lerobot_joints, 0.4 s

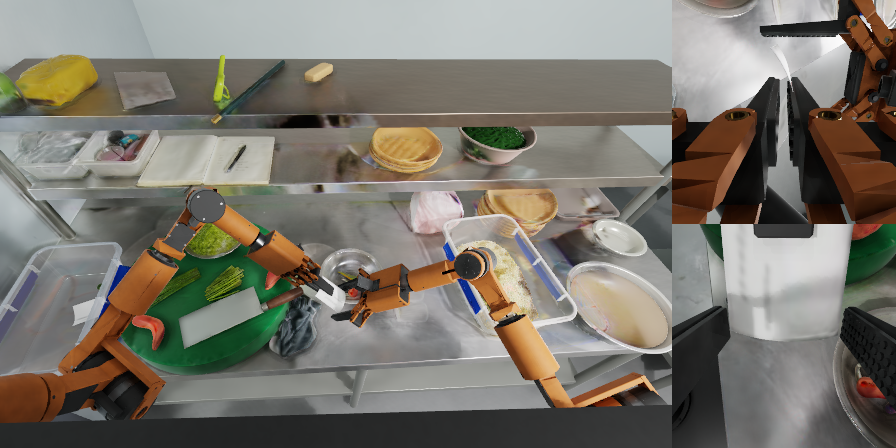R joints 124 -78 -116 -83 61 79 -50, 425 -30 156, 16 70 -70, 98 -22 0, 71. L joints -114 -96 125 -93 -50 92 -36, 431 -1 210, -15 -69 -71, -16 -69 71, 5. Torso joints 54. Base. Camera 58 1 853, 66 -4 -75, -3 -100 2
{"right_j1.pos": 124.3, "right_j2.pos": -77.7, "right_j3.pos": -115.7, "right_j4.pos": -82.7, "right_j5.pos": 60.5, "right_j6.pos": 79.5, "right_j7.pos": -50.1, "right_grip.pos": 98, "left_j1.pos": -114.5, "left_j2.pos": -95.7, "left_j3.pos": 124.8, "left_j4.pos": -92.8, "left_j5.pos": -49.8, "left_j6.pos": 91.7, "left_j7.pos": -35.9, "left_grip.pos": 7, "t1.pos": 54.1, "forward.pos": 0.0, "left.pos": 0.0, "turn_left.pos": 0.0}

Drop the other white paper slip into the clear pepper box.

{"right_j1.pos": 124.5, "right_j2.pos": -74.3, "right_j3.pos": -113.2, "right_j4.pos": -89.0, "right_j5.pos": 62.1, "right_j6.pos": 84.8, "right_j7.pos": -45.8, "right_grip.pos": 100, "left_j1.pos": -116.2, "left_j2.pos": -92.5, "left_j3.pos": 122.5, "left_j4.pos": -97.7, "left_j5.pos": -52.7, "left_j6.pos": 96.4, "left_j7.pos": -39.6, "left_grip.pos": 0, "t1.pos": 54.1, "forward.pos": -0.1, "left.pos": 0.0, "turn_left.pos": 0.0}
